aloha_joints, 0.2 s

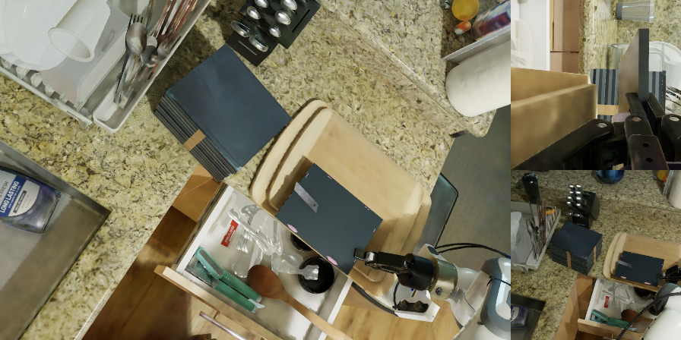R joints -55 62 -9 -65 57 58 -53, 451 -355 96, 25 95 -17, 6 15 99, 8. Camera 425 240 1000, 19 -35 -92, 3 -93 36
[-0.957, 1.074, -0.161, -1.137, 1.003, 1.021, -0.918, 0.09]

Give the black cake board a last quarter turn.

[-0.955, 1.121, -0.158, -1.051, 0.963, 0.970, -0.877, 0.01]
